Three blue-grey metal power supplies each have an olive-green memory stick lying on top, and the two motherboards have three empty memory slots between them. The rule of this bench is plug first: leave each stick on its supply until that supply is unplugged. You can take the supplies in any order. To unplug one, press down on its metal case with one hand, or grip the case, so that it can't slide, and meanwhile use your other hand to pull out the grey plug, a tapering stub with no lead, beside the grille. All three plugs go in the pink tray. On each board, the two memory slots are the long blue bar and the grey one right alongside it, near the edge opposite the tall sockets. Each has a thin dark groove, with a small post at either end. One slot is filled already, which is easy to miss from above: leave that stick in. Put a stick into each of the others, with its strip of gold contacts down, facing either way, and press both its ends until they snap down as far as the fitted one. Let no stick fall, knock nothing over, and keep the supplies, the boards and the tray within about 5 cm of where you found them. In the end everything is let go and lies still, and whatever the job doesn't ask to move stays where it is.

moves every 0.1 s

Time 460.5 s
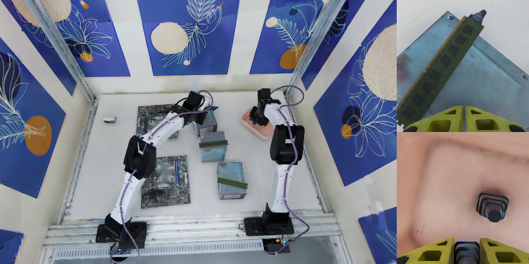C559 R577743414503594534586515451017 L504723411534576556585500448000

R500509513504500502490 L497504504
R500509511503500502490 L499504501
R501509509502500502490 L500502499
R501506506
R502502504
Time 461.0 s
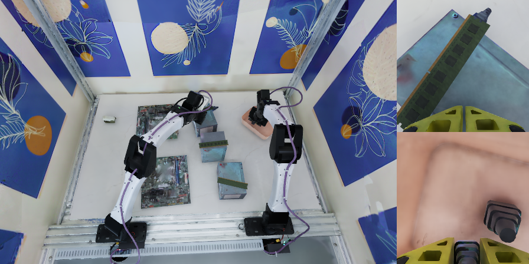C559 R577746416501594535586517451017 L504724412534576556585500448000

R502497504
R502495503
R500496503
R500496502
R500496502
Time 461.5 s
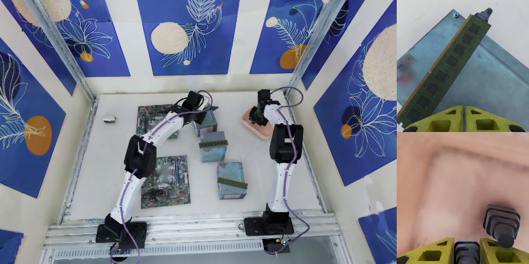C559 R577746417501593536585518451017 L503724412533576556586501448000

R500497501
R500498501
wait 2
R500501498
R500501498
R500501498
R500501498
R500501498
R500501498
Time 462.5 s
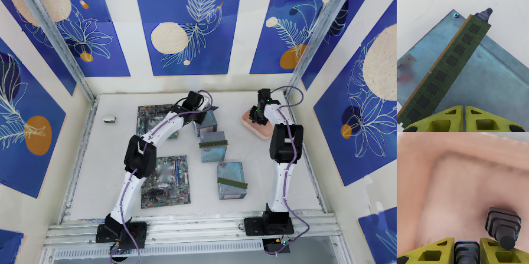C559 R577745418501593537585518451017 L503724412533576556586501448000

R500501498500500500535
R500501498500500500535
R500501498500500500527
R500501498
R500501498
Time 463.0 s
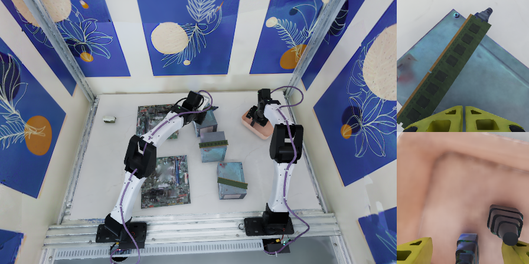C559 R577745418501593537585518451051 L503724412533576556586501448000

R500501498
hold
hold
R500482500
R500466500
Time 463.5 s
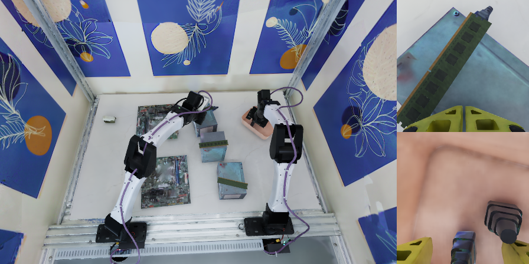C559 R577746417501594535585518451051 L503724411533576556586501448000

R500449499
R500432499
R490424503503502507500
R480423505504504513500
R460435510503506526500
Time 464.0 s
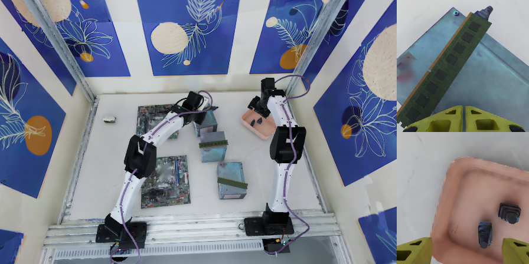C559 R575726422496591541584526452051 L503724411533576556586501448000

R444452511501509536500
R432476512496509544500
R423502512491508549500
R417524510485505552500
R417528511484503554500
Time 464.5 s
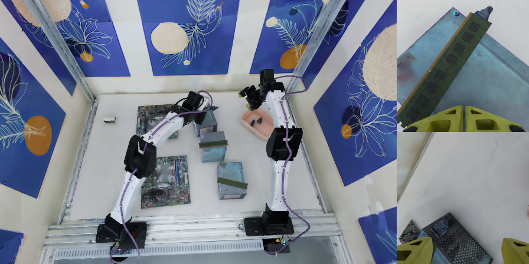C559 R554718428457580542556560444051 L503724411533576556586501448000

R422531511486502552500
R427536507486500550500
R435535506489498539500
R441530510493498529500
R457514510497498518500
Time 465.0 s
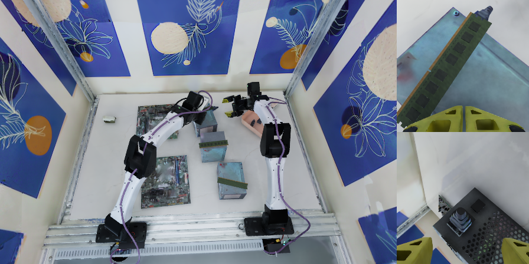C559 R532733429426559533525569432051 L503724411533576556586501448000

R472502507499498512500
R485497504500499508500
R491497503499499506500
R493500502499499505500
R494501500498499504500
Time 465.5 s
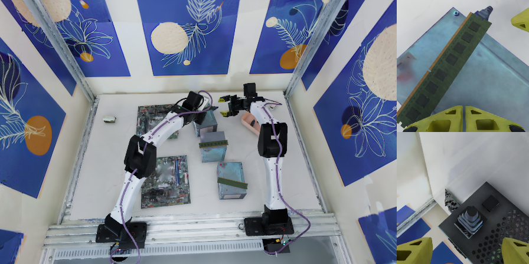C559 R527733430422554532521571432051 L503724411533576556586501448000

R495502501499499503500
R496501501
R497499501
R498497501
R498496501
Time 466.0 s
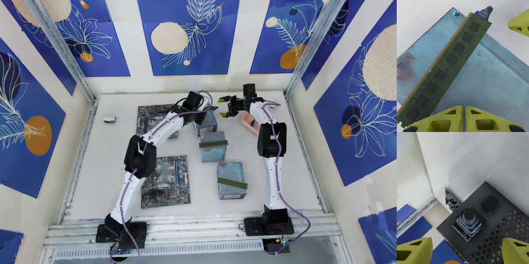C559 R527733431421553531520570431051 L503724411533576556586501448000

R499498501
hold
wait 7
R496505499 L499501500
R493508499 L498503500499500500500
R489511500 L499507500
